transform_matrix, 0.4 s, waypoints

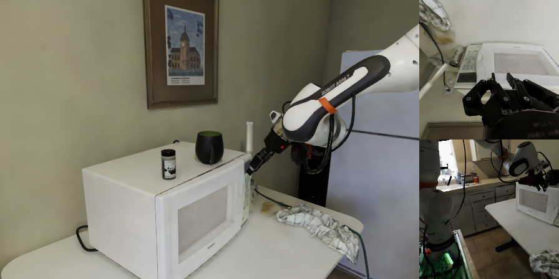R 698 7 304, 58 6 -81, -12 99 -1, 39. Camera 240 738 602, 65 -72 -22, -74 -67 1
matrix: -0.805 -0.124 0.580 0.698 -0.109 0.992 0.060 0.007 -0.583 -0.015 -0.813 0.304; gripper: 0.039

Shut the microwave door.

matrix: -0.842 -0.110 0.529 0.672 -0.094 0.994 0.056 0.006 -0.532 -0.003 -0.847 0.376; gripper: 0.087
